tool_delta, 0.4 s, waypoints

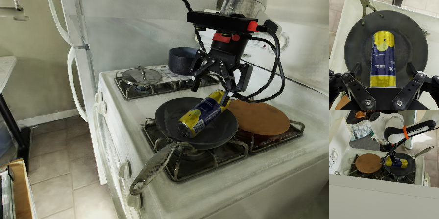R 112 223 413, -28 93 -23, -64 0 77, 84. Camera 353, 2 53 85, 100 -3 0

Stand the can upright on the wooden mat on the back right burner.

R487498534501501497501
